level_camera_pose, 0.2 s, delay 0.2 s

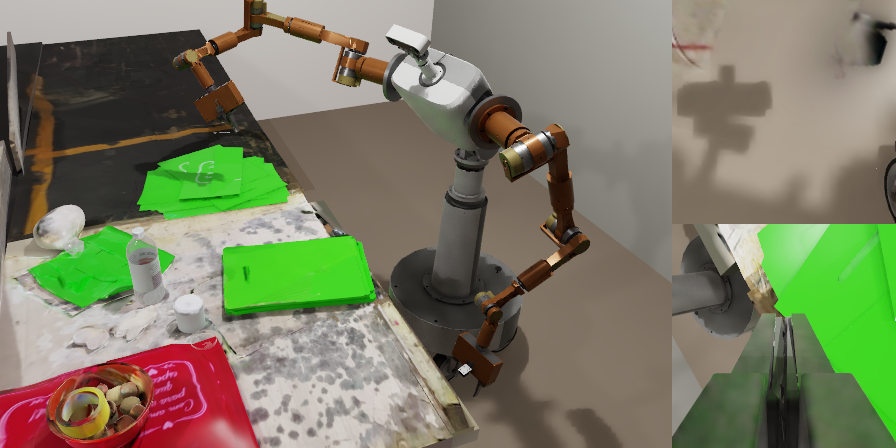R -354 876 1912, 49 86 -17, -84 51 18, 0. L 425 1498 1297, -21 97 -11, -55 -3 83, 84. Base. Camera 1129, 0 56 83, 100 0 0
R411719728549586483416551518000 L606874574479597489445497583084 B500500500

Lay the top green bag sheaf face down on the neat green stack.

R410721730547587485414549517015 L606874574479597489445497583083
